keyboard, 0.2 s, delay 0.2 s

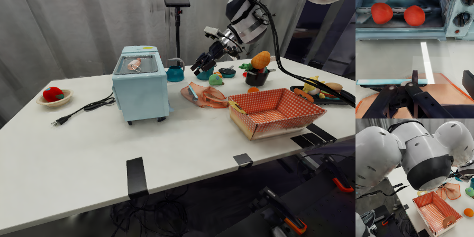R 74 257 711, -77 62 -14, -17 0 98, 64. Camera 382, -1 61 79, 100 2 0

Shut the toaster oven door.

> d6 f8 w4 l1
